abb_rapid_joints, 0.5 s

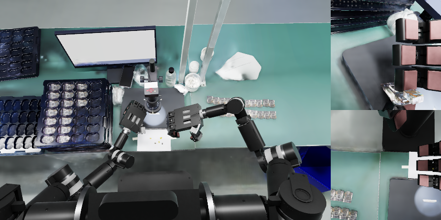R joints 142 -71 -127 -68 97 79 -64, 373 -190 230, -79 30 -54, 61 45 -65, 74, tips -30 89 165, -12 167 191, -17 191 168, -15 210 139. L joints 55 103 149 29 123 -33 55, 553 90 31, 23 -68 -70, -96 -28 -4, 0, tips -14 -101 156, -23 -89 112, -30 -107 88, -29 -126 65. Camera 60 -48 1466, 34 -2 -94, -4 -100 1
T_ROB_R: MoveAbsJ [141.6,-71.1,-126.6,-67.8,96.7,79.2,-63.7], vmax, fine, tool0;
T_ROB_R: g_MoveTo 74.3;
T_ROB_R: Set_thumb [-29.7,88.7,164.6];
T_ROB_R: Set_index [-11.6,166.8,191.1];
T_ROB_R: Set_middle [-16.9,191.1,167.7];
T_ROB_R: Set_ring [-14.9,210.2,139.1];
T_ROB_L: MoveAbsJ [54.6,102.8,148.5,28.6,123.4,-32.6,55.0], vmax, fine, tool0;
T_ROB_L: g_MoveTo 0.0;
T_ROB_L: Set_thumb [-14.1,-100.7,155.8];
T_ROB_L: Set_index [-22.7,-88.8,112.2];
T_ROB_L: Set_middle [-29.6,-106.8,88.5];
T_ROB_L: Set_ring [-28.7,-125.7,64.5];

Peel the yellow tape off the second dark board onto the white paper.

T_ROB_R: Set_thumb [-29.9,88.6,164.6];
T_ROB_R: Set_index [-11.0,167.2,191.5];
T_ROB_R: Set_middle [-17.1,190.9,167.5];
T_ROB_R: Set_ring [-14.4,210.7,139.5];
T_ROB_L: MoveAbsJ [53.6,103.7,150.3,26.1,122.7,-34.0,53.6], vmax, fine, tool0;
T_ROB_L: Set_thumb [-14.7,-100.5,156.1];
T_ROB_L: Set_index [-22.3,-88.9,112.2];
T_ROB_L: Set_middle [-28.8,-106.3,88.0];
T_ROB_L: Set_ring [-28.6,-125.8,64.6];
